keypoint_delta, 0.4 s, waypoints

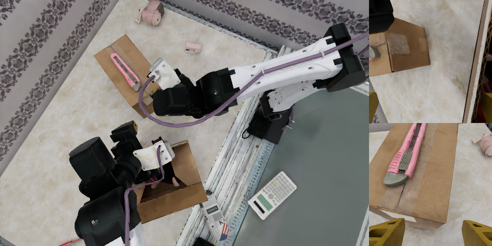R -78 561 237, -56 61 56, 68 -6 73, 52. L -123 529 55, 12 81 58, 39 50 -78, 92. Camera 767, -2 98 21, 100 2 0

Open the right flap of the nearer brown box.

R561502489504517472492507492 L496498524488503505486490507
